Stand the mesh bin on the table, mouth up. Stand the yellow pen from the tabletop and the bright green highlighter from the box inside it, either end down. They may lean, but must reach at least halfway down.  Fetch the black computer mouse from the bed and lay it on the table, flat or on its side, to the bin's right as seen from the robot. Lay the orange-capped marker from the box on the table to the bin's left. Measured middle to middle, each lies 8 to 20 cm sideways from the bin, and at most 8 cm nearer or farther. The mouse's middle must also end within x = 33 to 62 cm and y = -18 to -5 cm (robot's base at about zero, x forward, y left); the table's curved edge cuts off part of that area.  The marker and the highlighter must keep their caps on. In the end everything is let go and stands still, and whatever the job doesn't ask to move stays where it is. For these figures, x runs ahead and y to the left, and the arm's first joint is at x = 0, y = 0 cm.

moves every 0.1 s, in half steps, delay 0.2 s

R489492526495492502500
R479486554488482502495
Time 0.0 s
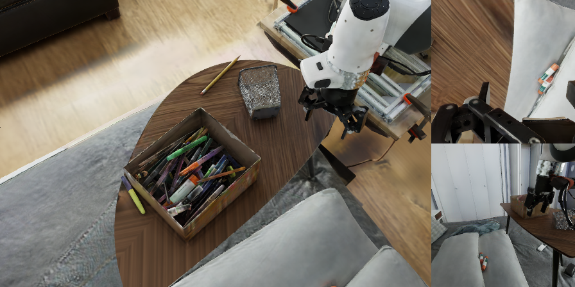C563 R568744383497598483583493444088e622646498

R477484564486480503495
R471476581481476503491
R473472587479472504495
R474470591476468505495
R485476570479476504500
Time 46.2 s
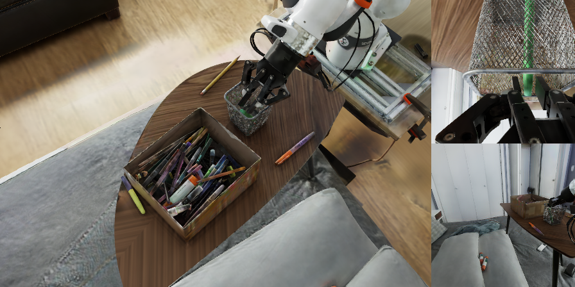C563 R522744398444564448568500427024e627647481

hold
hold
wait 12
R512474512
R526446526
R539422556509498489500
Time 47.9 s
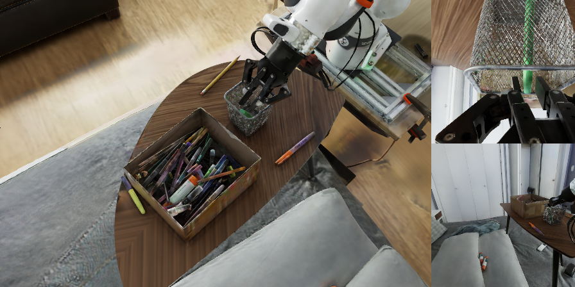C563 R523744399444565448568500426024e628647488

R545400578518498484500e458588878
R545412596526496474500e444618879
R554432613534490462500e433636855
R557472625539486450504e422634800
R557512629541480441500e417620730
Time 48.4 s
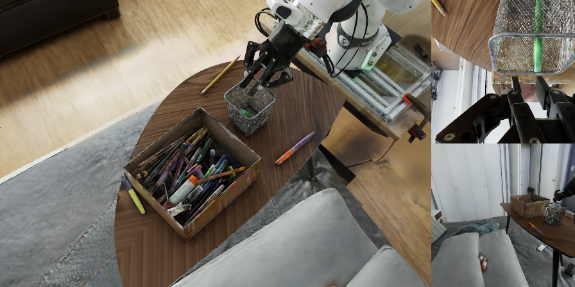C563 R521731410443571459563505422024e625653517

R554524596530476450500e433592654
R529534578524476460500
R504538567522482468500
R489536556521486476500
R472540555524488475500
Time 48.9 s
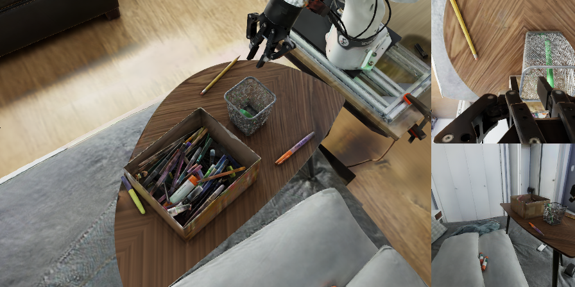C563 R528735426467590470568500427028e617664542

R461544555526488474500
R459540545525490478500
R449542541525490478505
R447540536525490478505
R447538536524490480500
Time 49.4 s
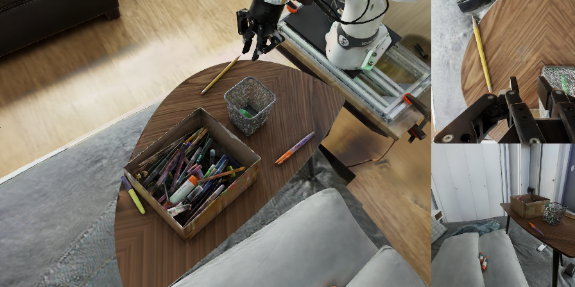C563 R524744437484597482571499430031e611662540

R450530529521492483500
R455524524519492486500
R459520519516494489500
R462516518513494490500
R464514517510494491500
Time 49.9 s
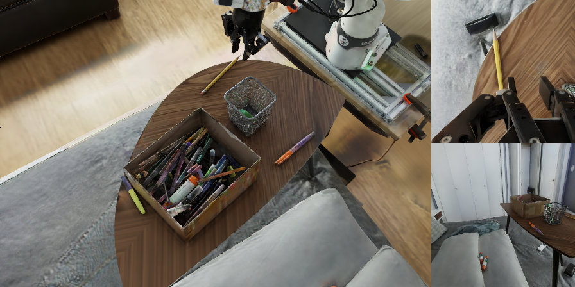C563 R519749441493599492572499431033e604657533

R467512516510494491500
R469512515509494493500
R469510515509494493500
R469510515509494493500
R473506512507494494500
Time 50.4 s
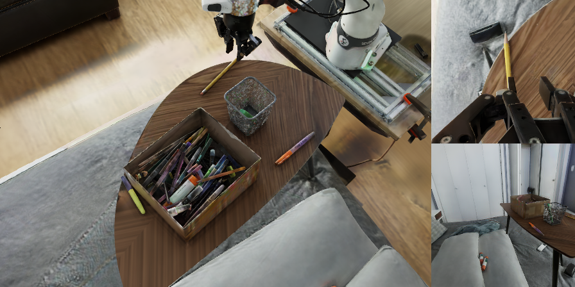C563 R516752444498600497573499431033e600655528

R476504509504494495500
R482500507503496497500
R484498506e495492482
R484498506
R484498506
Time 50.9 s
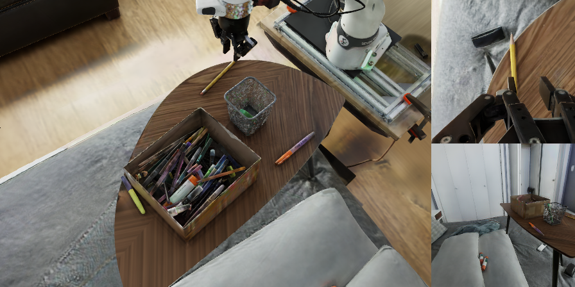C563 R515753444500600499573499432033e599653524

R486498507
R491500505
R495500502
hold
hold
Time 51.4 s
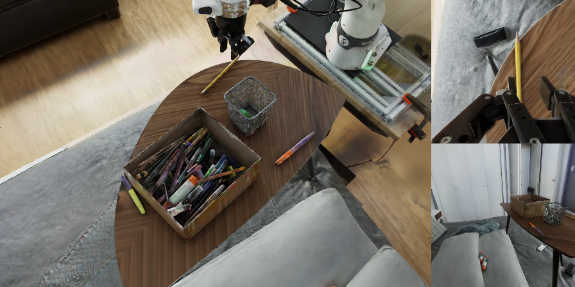C563 R513753445500600500574500433033e598653523

hold
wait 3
R503528503500494500500
R504550506499490502500
R505556509499488502500
R502562505498492504500
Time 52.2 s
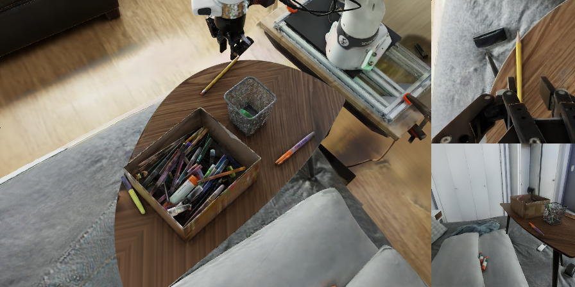C563 R513754446502600500575499434033e597652522

R499560502500494504500
R496556498499496506500
R496550498499496506500
R496542500499496506500
R496530500499496506500
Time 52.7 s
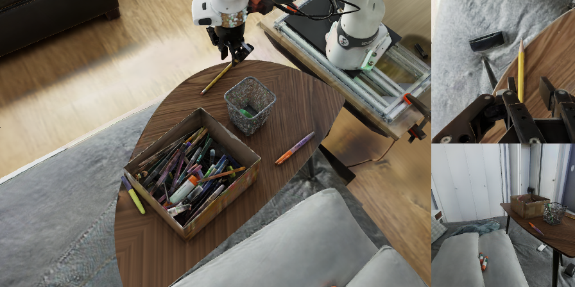C563 R514764446503600500577497436033e595652520

R496526500499498506500
R496526498499498508500
R496524498499498508500
R498524499499498506500
R498524499499498506500
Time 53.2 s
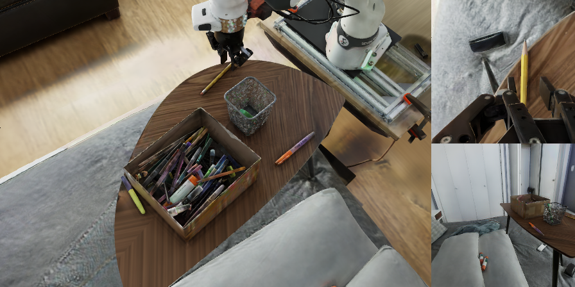C563 R514767446503600500577498436033e594651518

R498522499499498506500
R498520499499498506500
R498516499499498506500
R498514499498498506500
R498512499498498506500
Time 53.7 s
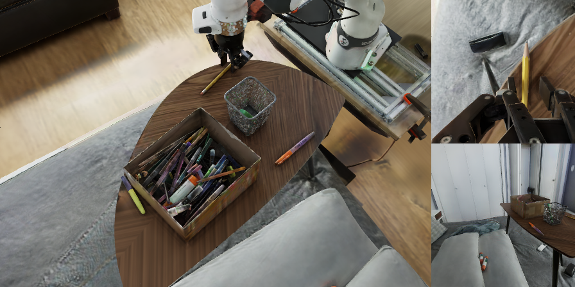C563 R514769446503600501577498436033e594651516

R498512499498498506500
R500510500498498506466
R502508501498498504466
R506504502499500502469
R508504506500500500480
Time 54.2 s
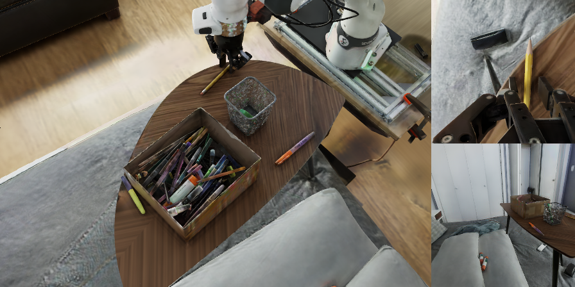C563 R512769446500600500578500437015e594651516

R511502505500500500490
R510502507500500500493
R510502507500500500493e505498498
R510502507500500500493e505498498
R510502507
R510502507
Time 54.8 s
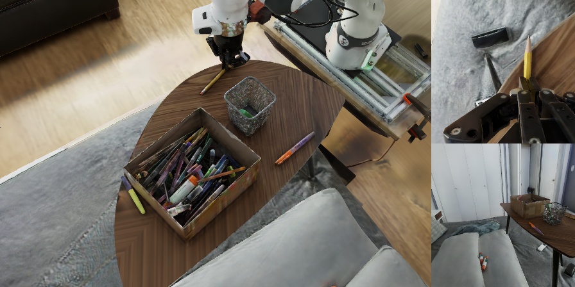C563 R512769446500600500578500437007e594651516

R509502504
R507502503
R507502503
R506502502
R504502502
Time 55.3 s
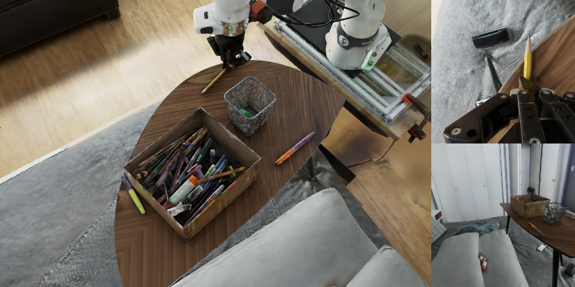C563 R513769446499600500578501437007e595651516

R504502502
R504502502
R506468501501502494493
R511434500503504493493
R524396495511510481493
R529364489515518471493
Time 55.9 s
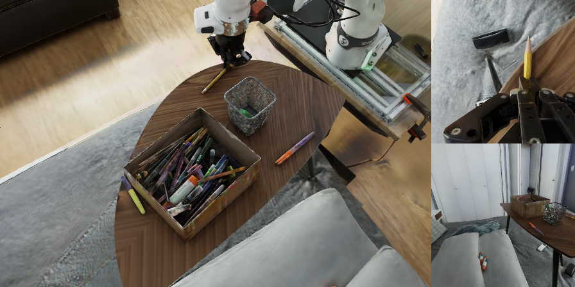C563 R514768447500600501578500437007e595650516

R534352482517524466493
R535356480522526464493
R538366473525528463493e480480420
R537374470527528462493
R534382462532528462493
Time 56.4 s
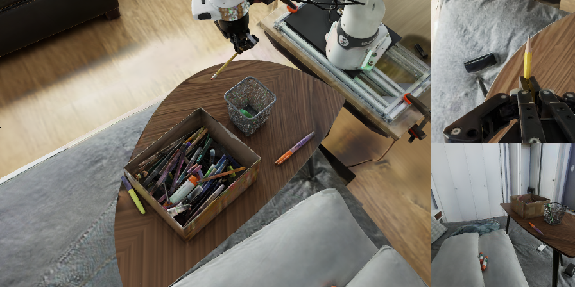C563 R523747447522597509570491430007e596650514

R533384455534526462493
R532388446536526463493
R530388441536526463493
R528390436536526463493
R528390429537526464493
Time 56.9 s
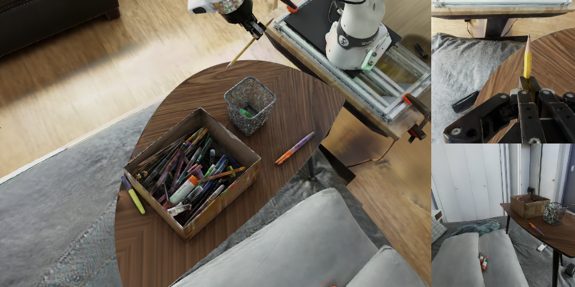C563 R533728442551584518555484418007e593647495

R527398422537524466493
R526406415539522467493
R521422407539522467493
R518436403539522467493
R505458424531516479493
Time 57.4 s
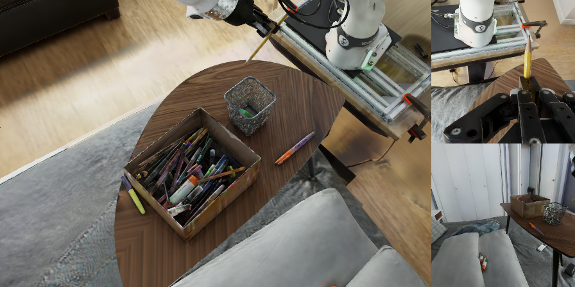C563 R541713433572566521540485410007e590650472

R501472426530512480493
R502476429528512481493
R507474429526512481493
R504478441521508487493
R504484445519504491493
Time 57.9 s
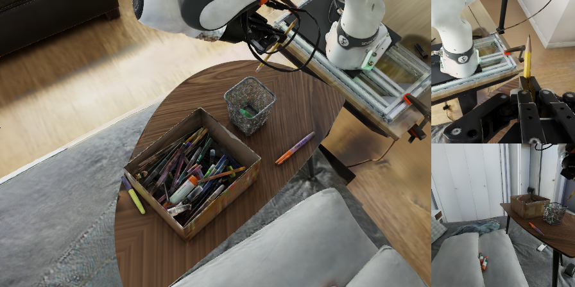C563 R542710422585549520528490404007e584659453

R504486450518502493493
R506484450518502493493
R507484453516502494493
R507486455516502494493e478528480
R508486457516502494493
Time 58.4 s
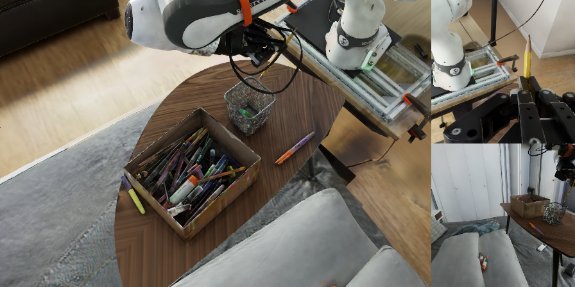C563 R542711417589542518523493403007e579664446

R509486458516502494493
R509484465515500496493
R509484469513498499493
R509482474511496500493
R509482475511496500493
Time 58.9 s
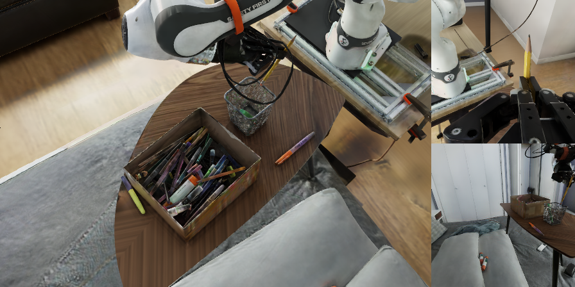C563 R542712414591538517520495402007e576667445

R510480476511496500493
R510482476511496500493
R507486479510496502493
R505492485507498503493
R501496492
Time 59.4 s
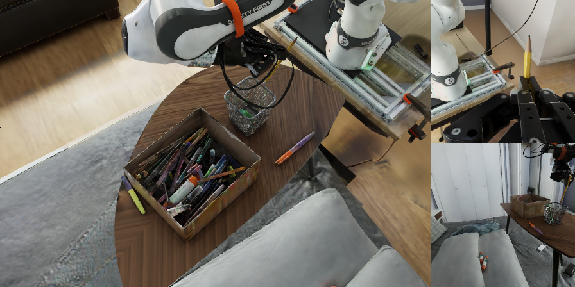C563 R543710412591537519521498402007e576668444

hold
hold
hold
hold
R491524500
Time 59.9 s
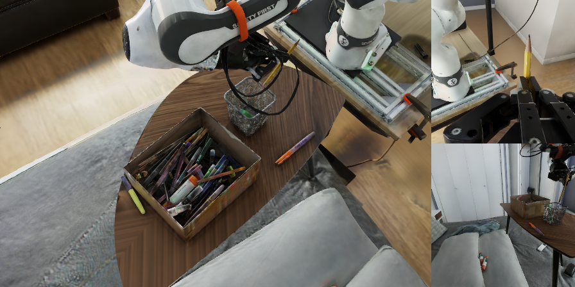C563 R543710410590537521522501402007e575670442

R481548498
R471576496
R464596493
R470580494
R472580494494496499493
R472572494493496501493
R470566494492496503493
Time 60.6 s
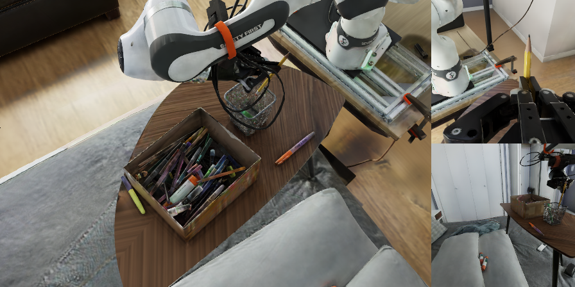C563 R539722410591536520520503402007e572675440

R472558494492496503493
R474550495492496503493
R478544495492496503493
R480538496492494503493
R482532496492494503493
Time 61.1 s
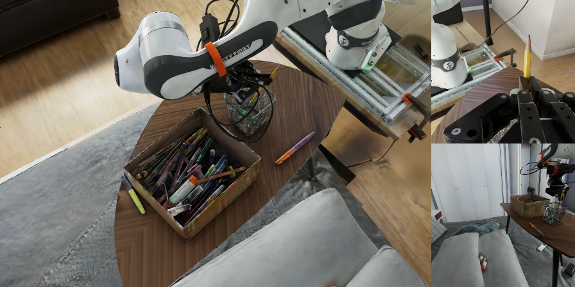C563 R535732409592535519519503402007e568680437

R484530497492494503493
R484530497492496503493
R484528497492496503493e487506505
R486524496492496503518
R487520499494496504518
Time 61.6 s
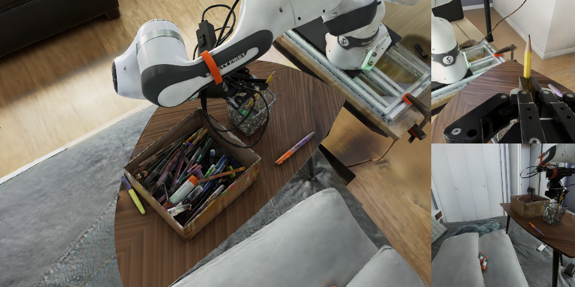C563 R534735409591535520520502402007e567682436

R489516500495496502517
R491512500497496503508
R494512499497496503500
R494510499497496503500
R494510499496496505500
